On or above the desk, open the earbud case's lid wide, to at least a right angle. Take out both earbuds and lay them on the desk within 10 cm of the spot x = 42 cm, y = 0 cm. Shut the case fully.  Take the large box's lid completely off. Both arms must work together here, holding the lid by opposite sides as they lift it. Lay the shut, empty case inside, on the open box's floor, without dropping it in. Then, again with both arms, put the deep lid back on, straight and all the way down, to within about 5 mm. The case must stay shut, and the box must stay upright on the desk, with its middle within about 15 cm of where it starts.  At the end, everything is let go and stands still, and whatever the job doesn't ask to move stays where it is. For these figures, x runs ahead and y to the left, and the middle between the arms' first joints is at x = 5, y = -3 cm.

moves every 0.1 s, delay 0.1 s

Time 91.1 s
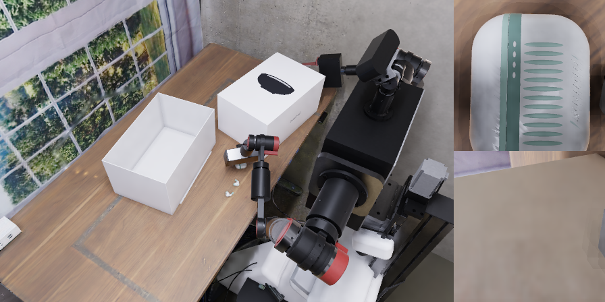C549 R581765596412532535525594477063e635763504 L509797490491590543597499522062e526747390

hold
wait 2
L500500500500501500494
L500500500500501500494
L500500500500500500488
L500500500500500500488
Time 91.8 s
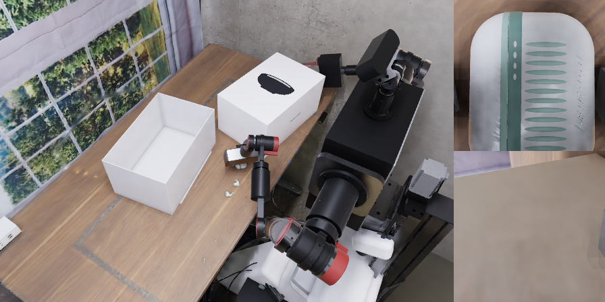C549 R581765596412532535525594477063e635763504 L509797490491590543598500522055e526747390

L500500500500500500488
L500500500500500500488
L500500500500500500488
L499500500500500500494
L500500500500500500494
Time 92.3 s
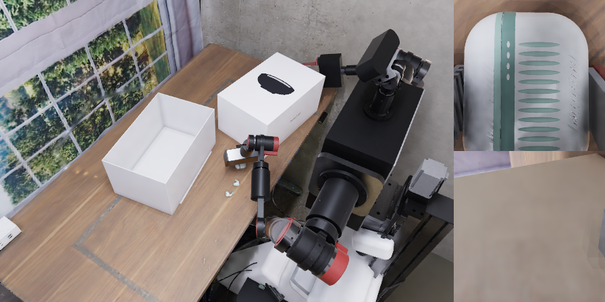C549 R581765596412532535525594477063e635763504 L509797490491590543598500522045e526747390

L500494500500500500494
L500488500500500500504
L500487500
L500487500
L500486500
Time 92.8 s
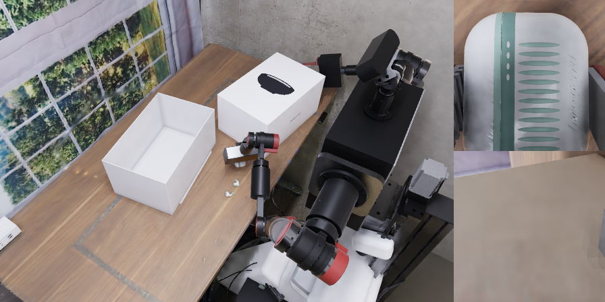C549 R581765596412532535525594477063e635763504 L509793489490590543598500522045e525746390

L500486501
L500493501
hold
hold
hold
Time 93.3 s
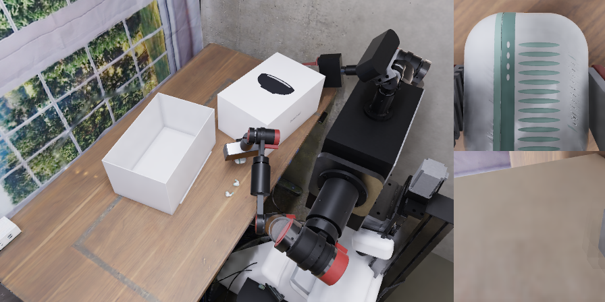C549 R581765596412532535525594477063e635763504 L509789490490590543598500522045e524745392

L494492500e497498502
L479471498501496501500e490492506
L464446496502492502500e483485511
L455427492503491503500e478478515
L455416486505490503500e477474516
L460415480505490502500e477472515
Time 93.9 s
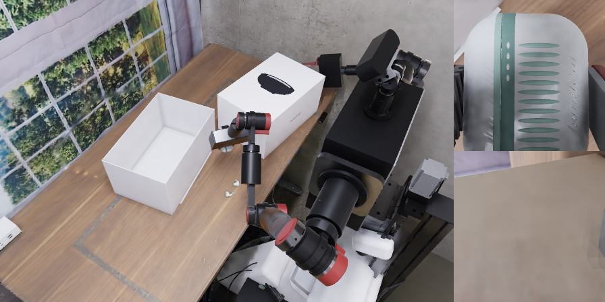C549 R581765596412532535525594477063e635763504 L495768487484589544595502531045e518739396

L470424478505492502500e480472514
L480441480504494502500e485478510
L489465487502496501500e491486506
L496487495e497494503
L499498499
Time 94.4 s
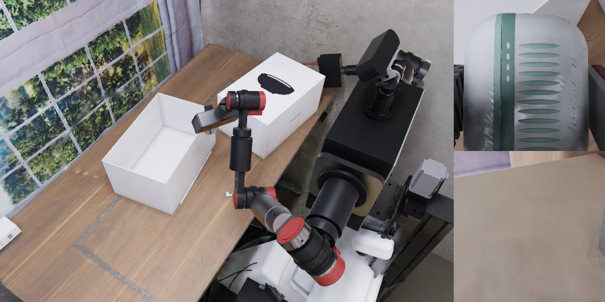C549 R581765596412532535525594477063e635763504 L481732477475584548590502544045e509727402

hold
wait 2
L494501502e497499499
L476505507501497501500e490497496
L452508511502494502500e482495493
L433510511503492502500e476491491
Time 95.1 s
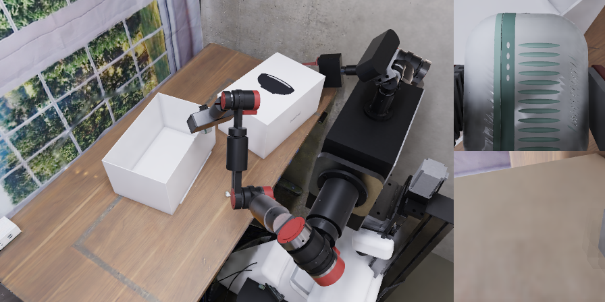C549 R581765596412532535525594477063e635763504 L474734479473583548588502547045e506726401

L422509507504490502500e473488490
L419507501504490502500e473486489
L424504497505491502500e475486489
L440501494505492502500e481489491
L464501494503495501500e489493494
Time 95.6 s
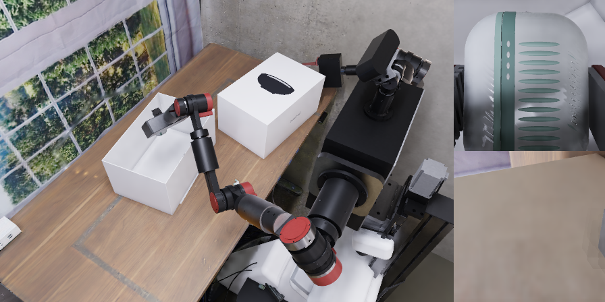C549 R581765596412532535525594477063e635763504 L433738480461579548579500562045e494720396

L486500498e495496498
L497499500
hold
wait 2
L499505501e501500501
L497520504498500499500e502501501
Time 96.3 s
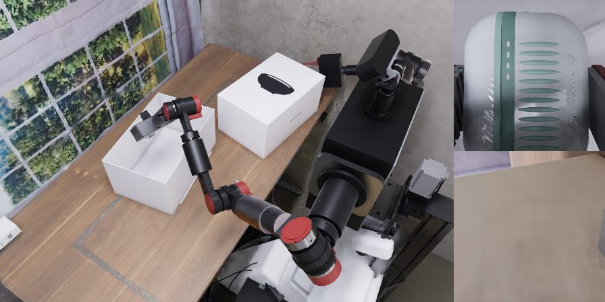C549 R581765596412532535525594477063e635763504 L427739479460578549577500564045e491719394

L495539506496500497500e502501501
L494553505496499496500e503503501
L496563504496499496500e505505501
L500569501495500496500e505504502
L504568496495500496500e505504501
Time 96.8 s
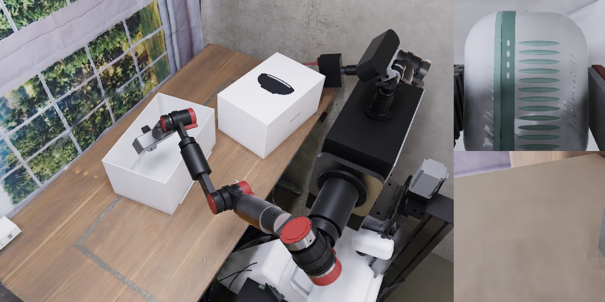C549 R581765596412532535525594477063e635763504 L424765482464583543576499565045e493720395

L507561493495501496500e504504501
L507547494496501497500e503502501
L505528496e502502501
L501509499e502502500
hold
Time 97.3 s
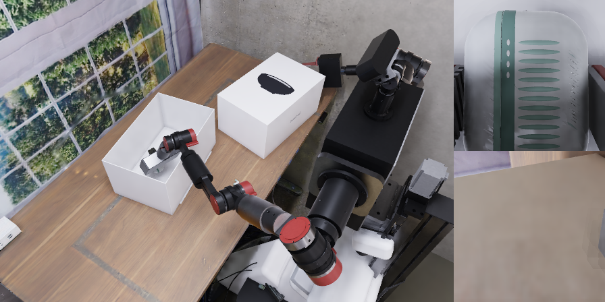C549 R581765596412532535525594477063e635763504 L427790479469587537577500564045e494721395

hold
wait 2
L500503500
L500507499
L500508499
L500507500
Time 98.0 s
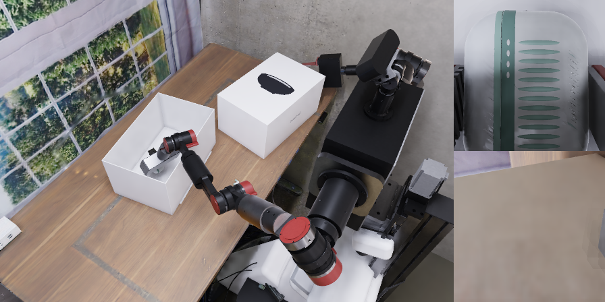C549 R581765596412532535525594477063e635763504 L427791479469587538577500564045e495721396

L500504500
L500504500
L500505500
L500504500
L500502500
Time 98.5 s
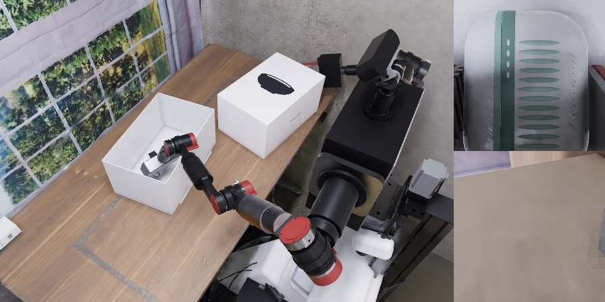C549 R581765596412532535525594477063e635763504 L427794479469587538577500564045e495721396

hold
L500500500500500500517
L500500501500500500517
L500500500500500500510
hold
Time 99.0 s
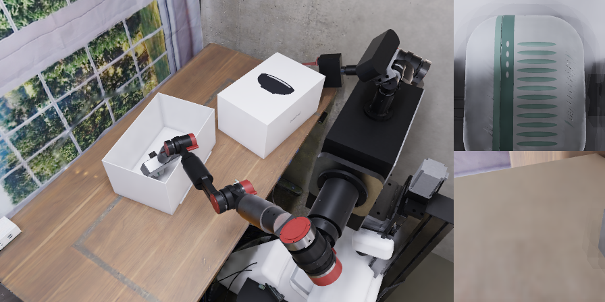C549 R581765596412532535525594477063e635763504 L427795479469587538577500564062e495721396

hold
hold
L500494500
L500488500
L500487500
L500491500
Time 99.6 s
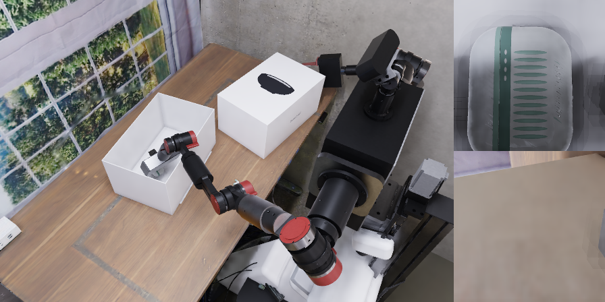C549 R581765596412532535525594477063e635763504 L427791479469587538577499564062e495721396

L500496500
hold
hold
hold
L499494501e499499500
L496478504501499501500e498498500
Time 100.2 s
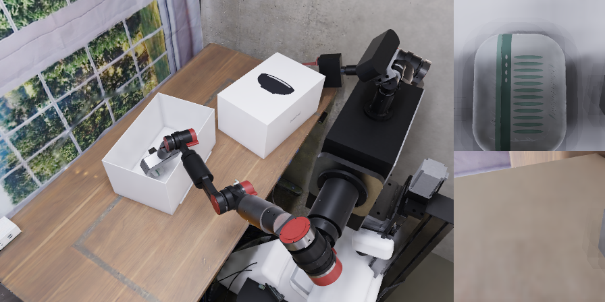C549 R581765596412532535525594477063e635763504 L427789479469587538577500564062e495721396

L493458506503499503500e498498499
L493442506505500504500e497499498
L496434504505500504500e496497498
L500431501505500504500e495495499
L503434498505500504500e495496498
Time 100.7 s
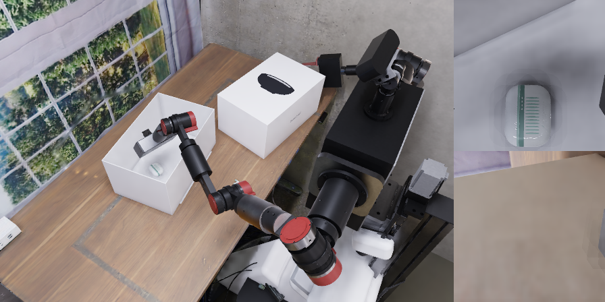C549 R581765596412532535525594477063e635763504 L425762481464582543576500564062e493720395

L505443495505500504500e496497498
L506457494503501503500e497498499
L504475495e498497500
L501491498e499499500
hold
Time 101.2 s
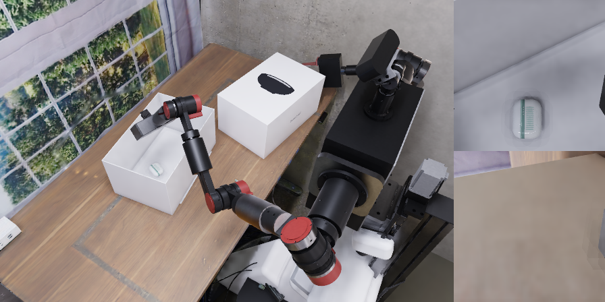C549 R581765596412532535525594477063e635763504 L427738479460578549577500564062e491718395

hold
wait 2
L502500503502500499500e501503499
L507501511507499497500e501508496
L515503520512498494500e502513493
L523503527517498491500e503517490
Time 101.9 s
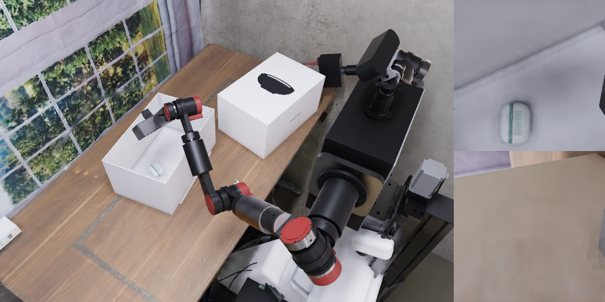C549 R581765596412532535525594477063e635763504 L429738483462575554576493565062e492720393

L531502532521498487500e504521487
L541501533523499482500e505523485
L550497533525499478500e506525483
L556494529525499474500e508526481
L560490523524501471500e509525481
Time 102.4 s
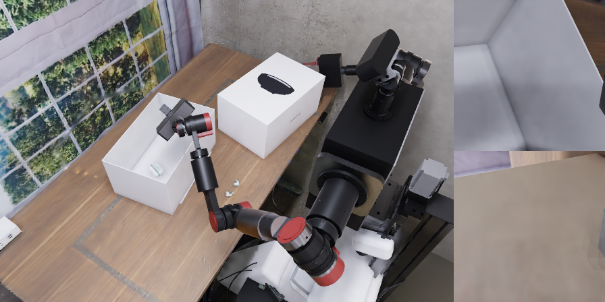C549 R581765596412532535525594477063e635763504 L450737501481554582562442553062e494732386

L562486517522502469500e510524480
L561484511520502467500e510522481
L557483504517503468500e511520482
L549483499514503471500e510517483
L538485497510503475500e508513486
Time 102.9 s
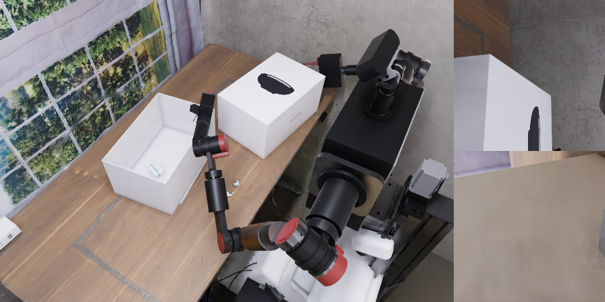C549 R581765596412532535525594477063e635763504 L480728508505524597520405523062e499743377

L527489496507503482500e507509490
L516493497504502489500e504506494
L506498499501501496500e502502498
hold
hold
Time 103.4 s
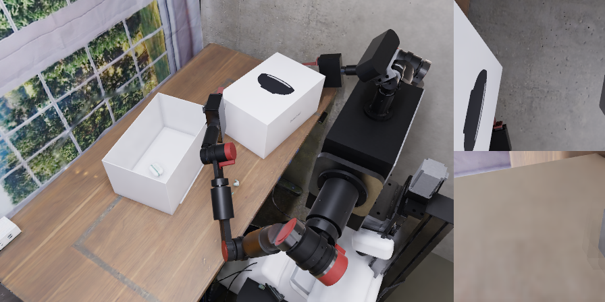C549 R581765596412532535525594477063e635763504 L493723507514509599492401511062e502748372

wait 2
L503512503499500498500e503503499
L511542509497500494500e508507496
L519574513494499491500e513511493
L524590510491498489500e515512493
L524584504492498491500e514510493
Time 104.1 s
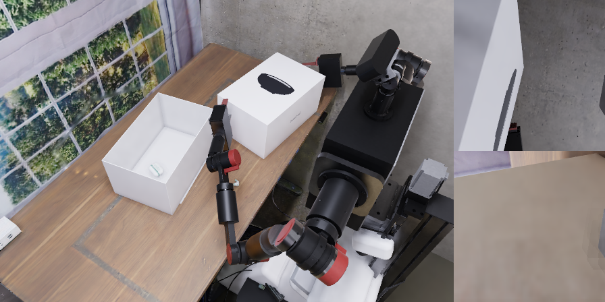C549 R581765596412532535525594477063e635763504 L497740510515512598483402515062e505750371

L517556500495499495500e510507495
L507521499498499498500e504503498
L501502500
hold
hold
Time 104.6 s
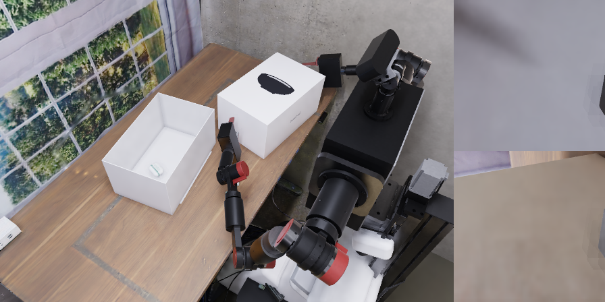C549 R581765596412532535525594477063e635763504 L504765511514519597474406522062e509753369

hold
R497500498 L503500505
R494501496 L506501510
R493502496 L507500512
R495501497 L505500510
R495500495 L505500507
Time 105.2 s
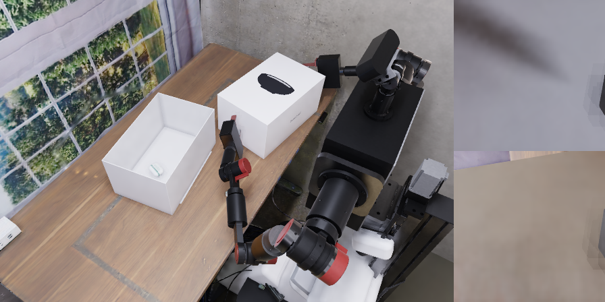C549 R579766595412532535525594477063e634763503 L506765515514519597474406522062e511752372

R493500493 L505500506
R493501492 L504500505
R496501495 L503500503
R497500496 L503499502
R496499494 L503499501
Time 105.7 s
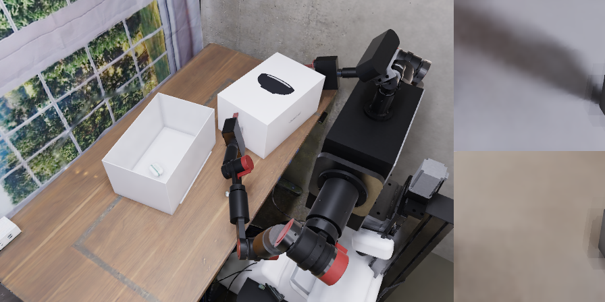C549 R576765592412532535525594477063e632763500 L508765518514519597474406522062e512752375

R498499496
R498500496 L502499500
R497499494 L503499500
R497499494 L503500500
R497494496 L502495501
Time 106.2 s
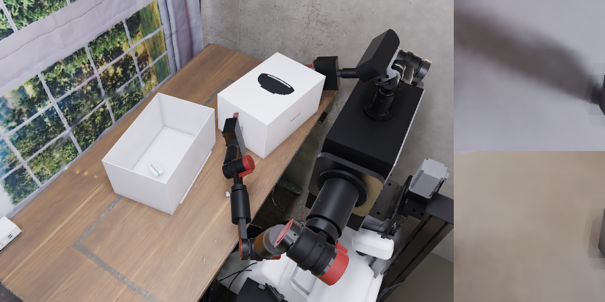C549 R577765592413532538525594478063e632763498 L508765518513519597476405522062e514752375

R498489497 L501489500
R498488497 L501488500
R498487498 L502487501
R498492498 L502492500
R498497497 L502498500
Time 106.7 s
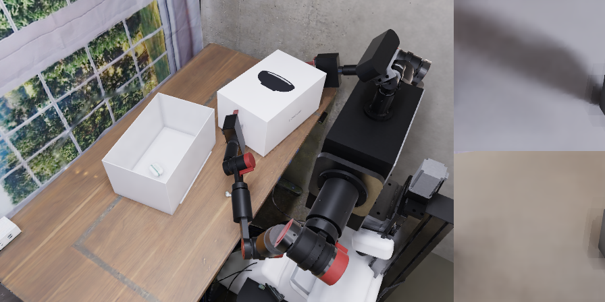C549 R577761591414533538526594477063e633763499 L508761518513520597475406523062e515753376

R498499497
R498499497
R498499497
R498499498
R498499498 L502499500
R498499497 L502499500
R498499497
R498499498
R498499498
R498499497
R498499497
R497494494 L505494502
R496489491 L508489504
R495490491 L508491503
R495489492 L505489501
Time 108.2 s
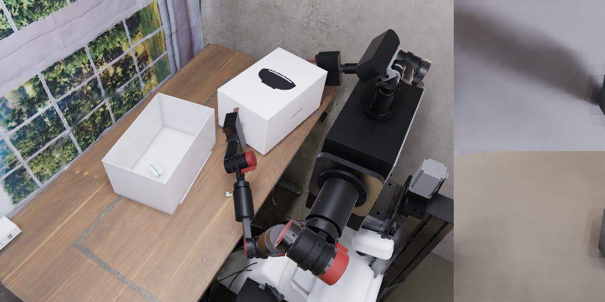C549 R578758591414533539526594477063e633763499 L508759518512520597475406523062e517753377

R494487493 L503487501
R493485493 L503485500
R493485492 L503485500
R493485492 L502485500
R493486492 L502487500
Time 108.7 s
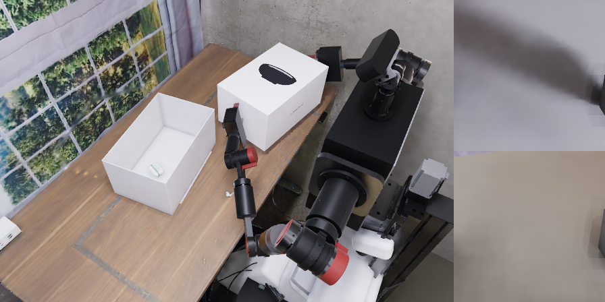C549 R577752591415533540526594477063e633763501 L508752518511520597475406523062e518753378

R493486492 L503487500
R493485492 L503486499
R493485492 L502485499
R493485492 L502486500
R493484492 L503486500
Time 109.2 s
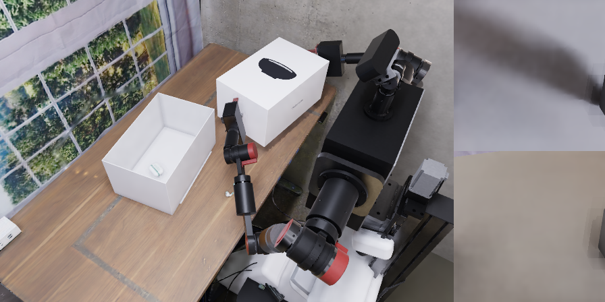C549 R576745591415533540526594477063e633763506 L507745517511520597475406523062e518752379

R493486492 L503487500
R493486492 L503487500
R493485492 L503486500
R493484492 L503485500
R493484492 L503485499
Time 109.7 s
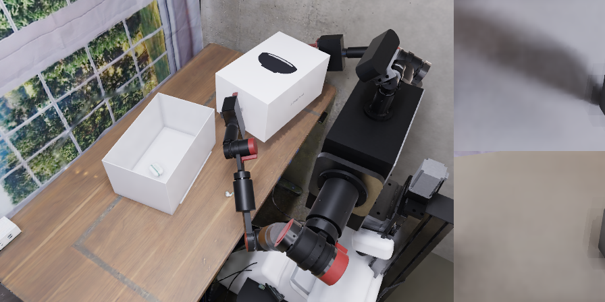C549 R575737591415533540526594477063e633762512 L507737517511520597475406522062e518750381

R492484491 L503485499
R493486492 L503487500
R493487492 L503487500
R493486491 L503486500
R493484491 L503485500
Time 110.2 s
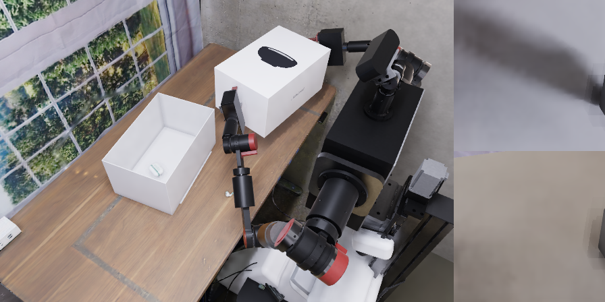C549 R574730590414533540525594477063e632761519 L506730516511520597476406522062e517749383

R493484491 L503485499
R492484491 L503485499
R493486491 L503487500
R493486491 L503487500
R492485491 L503486500
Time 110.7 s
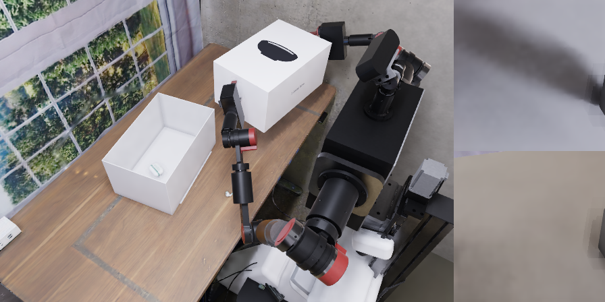C549 R573723590414533540525594478063e632759526 L505723515511520597476406522062e515746386

R492485491 L503485500500500499500
R493485491 L504485500
R493484490499497501500 L504486499
R493486490499497501500 L503487500
R491486490 L502487499
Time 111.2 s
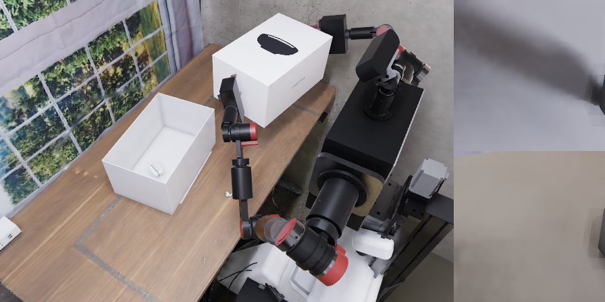C549 R573716589414532539525594478063e631756535 L505715515510520597476406522062e514744388

R489485490 L501487497500500499500
R489486489 L501487497
R489486488 L501486498500500499500
R489486489 L501487498
R486490487498497501500 L499491496500499499500
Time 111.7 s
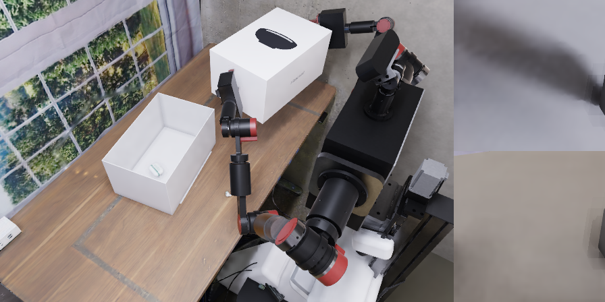C549 R570709588413532538525594478063e629752542 L502709513508520598475406522062e512742390

R483493485498497500500 L496495494500498499500
R481494485 L495496493500498499500
R481495484499497501500 L495496493499498499500
R482495484498497501500 L495496493
R486496487 L499497496500500499500
